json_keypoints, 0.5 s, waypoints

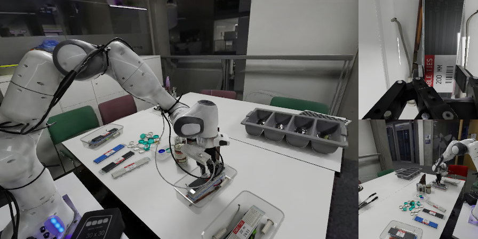R 535 -329 67, -3 -3 -100, 11 99 -4, 48. Camera 27 -674 627, 65 64 -41, 68 -73 -7
{"arm": {"points": [538.1, -325.1, 186.8, 531.3, -362.8, 68.1, 538.8, -295.1, 65.7]}}

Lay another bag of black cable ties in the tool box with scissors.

{"arm": {"points": [543.0, -326.7, 176.2, 541.4, -341.4, 56.2, 544.3, -312.7, 56.2]}}
